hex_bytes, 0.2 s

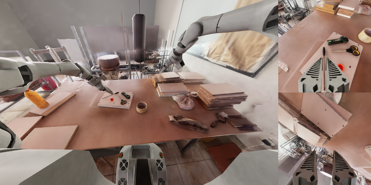R 242 307 734, -11 78 61, -76 33 -56, 74. L -280 500 617, 44 85 28, 53 0 -85, 14. Base. Camera 566, 0 63 78, 100 0 0

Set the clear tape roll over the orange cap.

8008008008008008005FD8A382769E8087FD7E3D80800800800
